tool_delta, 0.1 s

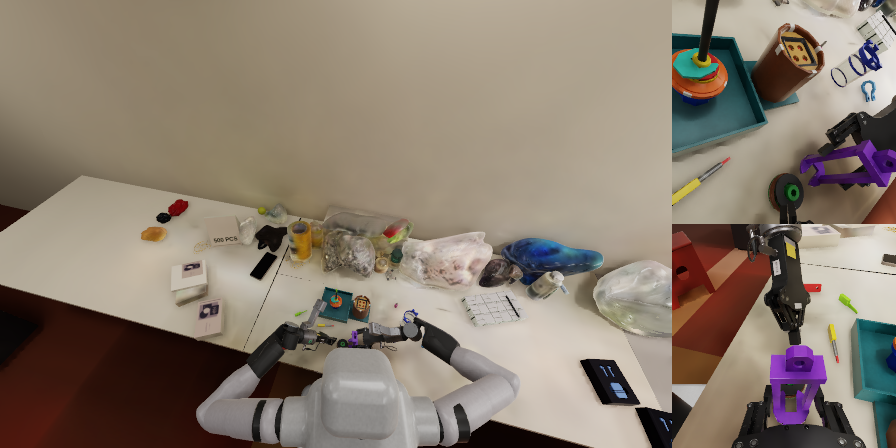R 110 1189 344, -87 49 1, 0 -1 100, 44. L 16 1201 351, 66 74 15, 69 -51 -52, 0. Camera 1269, 2 76 65, 100 -2 0

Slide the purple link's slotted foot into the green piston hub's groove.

R497499517500500500489 L489490506498487493500
